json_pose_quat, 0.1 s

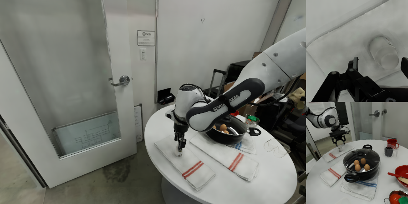R 667 280 71, 1 0 -100, -86 51 -1, 66. Camera 346 692 602, 71 -52 -47, -58 -81 2
{"arm": {"position": [0.667, 0.280, 0.071], "rotation": [0.004, -0.497, 0.868, -0.002], "gripper": 0.066}}

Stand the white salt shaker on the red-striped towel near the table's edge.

{"arm": {"position": [0.665, 0.279, 0.119], "rotation": [0.002, -0.497, 0.868, 0.000]}}
